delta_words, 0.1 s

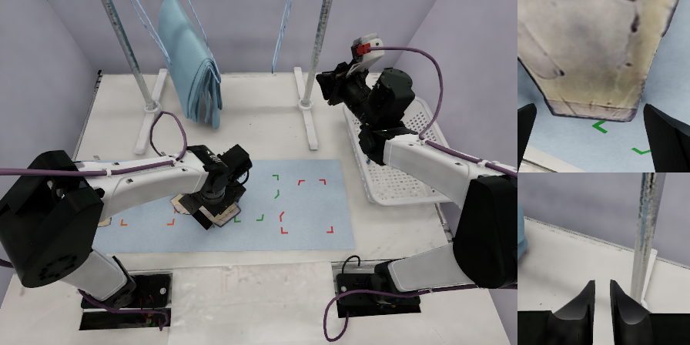R 173 440 491, -46 0 89, 89 1 46, 12. L -84 665 211, -13 99 11, 66 0 75, 90. Camera 692, 2 90 44, 100 -3 0

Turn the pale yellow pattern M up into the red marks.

R left 29 down 2 near 42 tipaway 2 ccw 8 tipleft 3 open 1 L right 0 open 1
